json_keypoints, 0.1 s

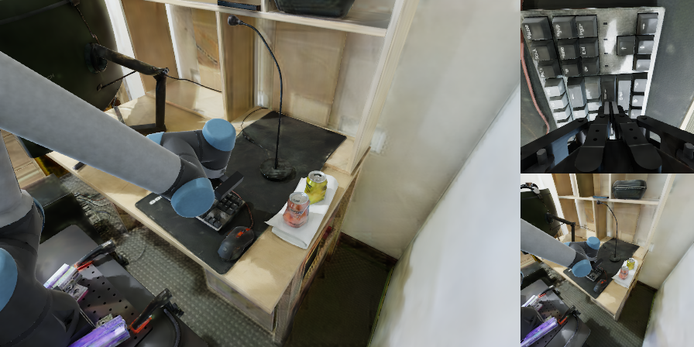R 466 -16 58, 0 34 -94, -100 -1 0, 1. Camera 105 -479 649, 62 43 -66, 58 -81 1
{"arm": {"points": [465.9, -57.8, 170.4, 476.2, -16.4, 57.8, 454.8, -16.6, 57.8]}}

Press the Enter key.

{"arm": {"points": [467.1, -60.0, 168.5, 477.3, -19.0, 55.8, 457.3, -19.2, 55.7]}}
